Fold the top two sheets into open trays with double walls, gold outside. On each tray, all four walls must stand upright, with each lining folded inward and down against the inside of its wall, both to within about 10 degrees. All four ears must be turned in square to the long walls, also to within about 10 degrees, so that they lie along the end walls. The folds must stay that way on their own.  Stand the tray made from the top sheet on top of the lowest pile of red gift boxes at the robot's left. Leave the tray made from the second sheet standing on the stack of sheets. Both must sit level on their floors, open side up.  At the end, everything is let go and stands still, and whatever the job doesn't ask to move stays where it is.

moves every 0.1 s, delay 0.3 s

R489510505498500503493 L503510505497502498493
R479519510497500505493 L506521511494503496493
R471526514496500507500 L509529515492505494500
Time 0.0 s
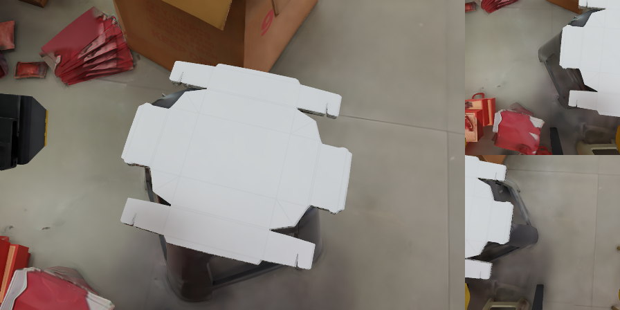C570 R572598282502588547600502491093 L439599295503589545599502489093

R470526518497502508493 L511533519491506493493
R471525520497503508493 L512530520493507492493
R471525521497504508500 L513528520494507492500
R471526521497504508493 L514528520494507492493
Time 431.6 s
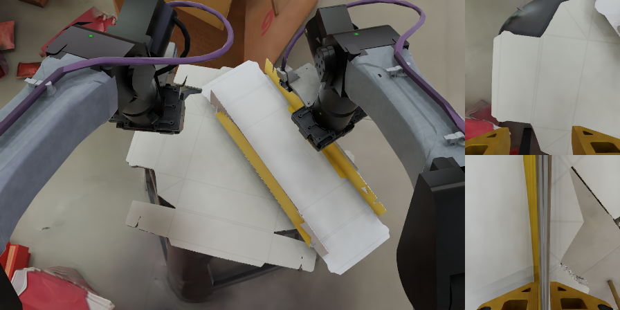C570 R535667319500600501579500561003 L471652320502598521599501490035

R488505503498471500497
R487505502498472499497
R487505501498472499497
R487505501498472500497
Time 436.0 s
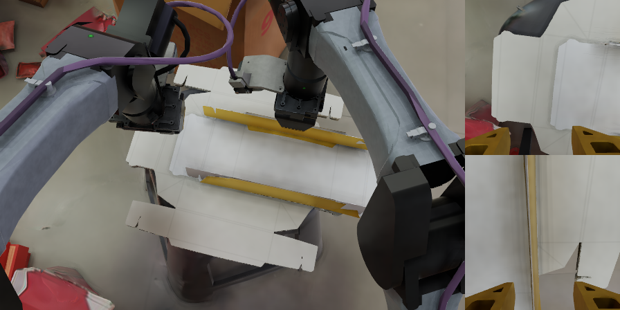C570 R525655326500600500522500598033 L471652320502598521599501490035

R514492488498517506500 L512501493499514499500
R518491486498522508500 L518502489499521499500
R519485491501524509500 L521502486498525499500
R516481495504525510495 L525503483498528498500
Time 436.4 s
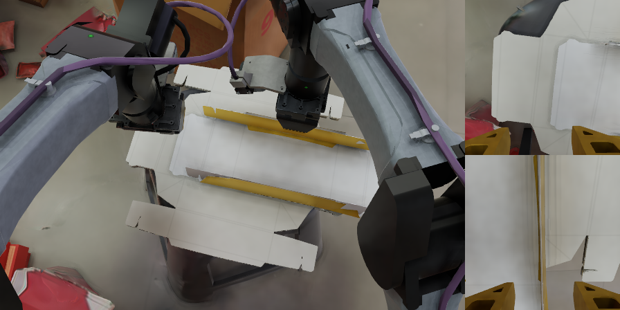C570 R527656322501600494526505596033 L471652320502598521599501488035

R513482496504525511495 L527503482498529498500
R511484495504525511495 L526503481498529497500
R512487495503525511500 L526502481498529497500
R512487495503526510495 L526502481498530497500
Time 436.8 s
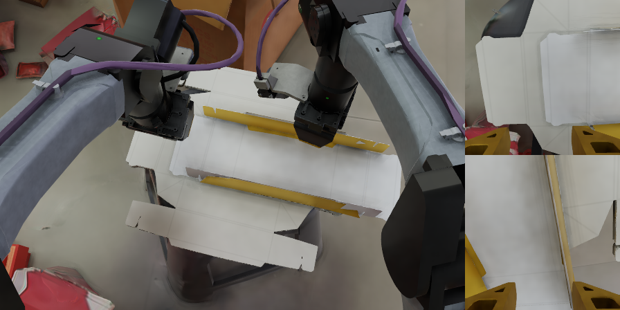C570 R534656317496599490545511588029 L476653317506598519595501468035

R512487496503526510500 L526501480499530496500
R512486496503525510495 L526502480499530496500
R512486496503525511500 L526502479499530496500
R513487496503525511500 L526501479499530496500
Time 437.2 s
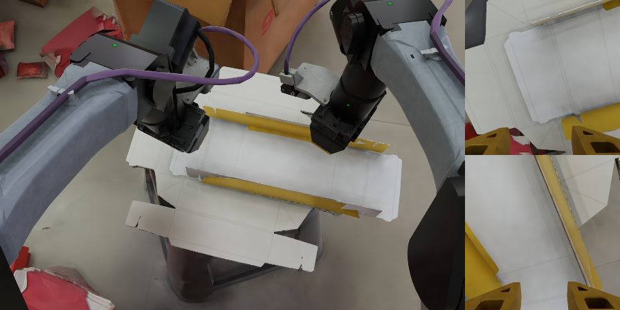C570 R539657314488599489563516576023 L482653314512598517584499446035

R513487495503525510500 L526501479499530495500
R512487495503525510495 L526502479500529495500
R511487496503525510495 L525503479500529495500
R512487496503525510494 L526503479500529495500
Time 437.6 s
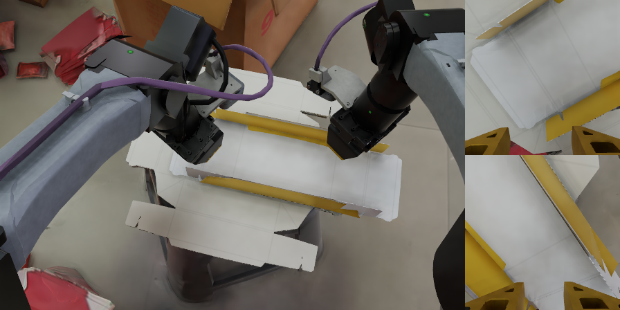C570 R545658310480597489577522560021 L488653311517598513569498427035

R513488496503525510500 L526503479500530494500
R513488496502525510495 L526503479500530494500
R512488496502525510500 L526504479500530494500
R512488496502524511500 L527505479500529494500
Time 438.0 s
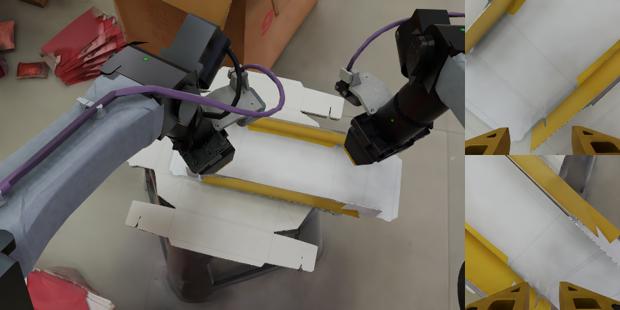C570 R550658307473596491587528541013 L494653307523597509549497413035

R512488495502524511500 L527506479500529494500
R512488496502524510500 L527505480500529493500
R512488496503524510500 L527504481500529493500
R511488497503523510500 L526503482501528492500
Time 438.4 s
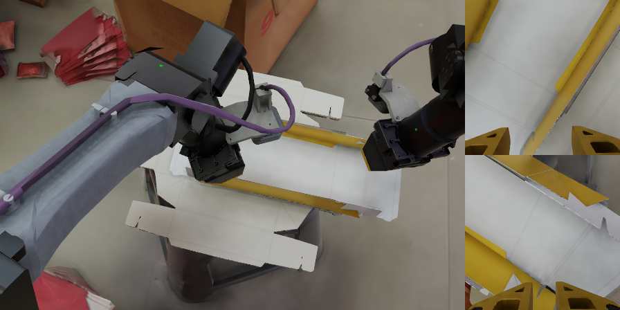C570 R556659303465593494591536519010 L499654303527596504527497404035

R510488498503520509500 L525501484501525492500
R508487500503518508500 L524498487502522492500
R503487501504513506500 L519497490501517493500
R501487501505511506489 L518497492501515493500
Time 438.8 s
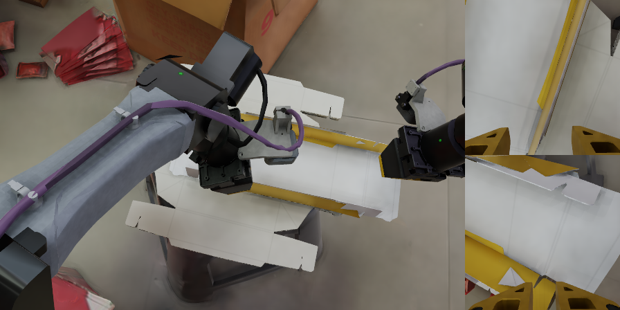C570 R561659300458591499591542499010 L504656299531595498505497400035

R502487501505511506489 L518496493501514493500
R504488500504512506500 L520496492501515493500
R506489499504513506500 L521496491501515492500
R505489500504511505500 L520497491501514493500
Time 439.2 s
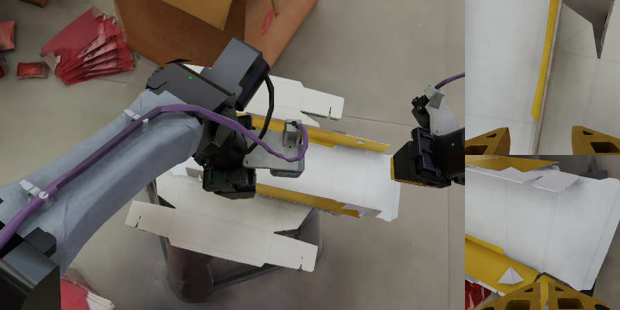C570 R563659299455589501589545490000 L506656298533594495494497400035

R502488501505509504500 L516496492501511493500
R499487503506506503500 L514496494500509494500
R498487503506505503500 L512496495500507494500
R498487503506504503500 L512496495500506495500
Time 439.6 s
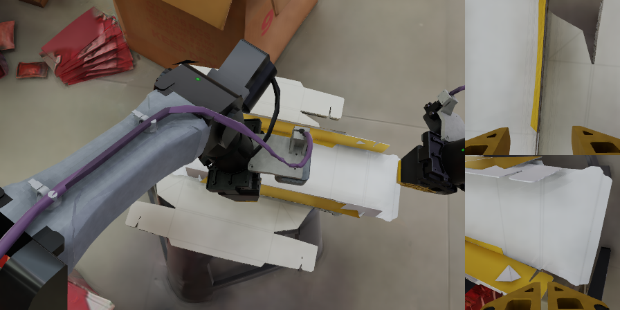C570 R565660298453588503587546482000 L509656296534594493485498401035

R498488503506504503500 L512496496500506495500
R499489503505503502500 L511496496500505495500
R500493503503502502500 L510497497500504496500
R500498502 L507498498500503497500
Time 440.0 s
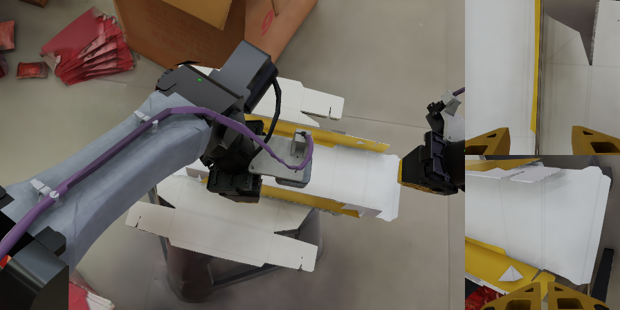C570 R565658298452588506586548481000 L509656296535593493483499402035

L504499499
L502499501
R500502500
R500502500
